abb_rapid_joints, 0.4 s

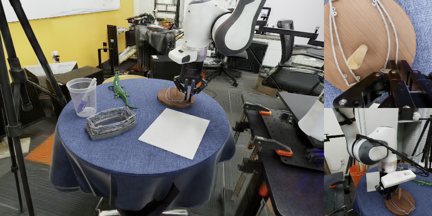R joints -25 21 5 -145 -32 165 -77, 429 -129 26, -1 -10 -99, -100 5 0, 14. Camera 413 556 378, 15 -84 -52, -98 -21 6
MoveAbsJ [-24.7,21.0,5.5,-144.9,-32.2,164.5,-77.4], vmax, fine, tool0;
g_MoveTo 13.6;

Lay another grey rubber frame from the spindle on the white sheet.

g_MoveTo 0.0;
